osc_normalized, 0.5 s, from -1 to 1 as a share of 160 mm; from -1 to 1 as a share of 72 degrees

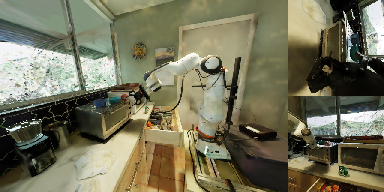R 636 60 269, 72 50 -48, 57 -3 82, 88. Camera 206 763 503, 36 -91 -22, -93 -36 -5

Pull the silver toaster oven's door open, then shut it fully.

[0.184, 0.130, -0.139, 0.005, 0.003, 0.003, -0.48]
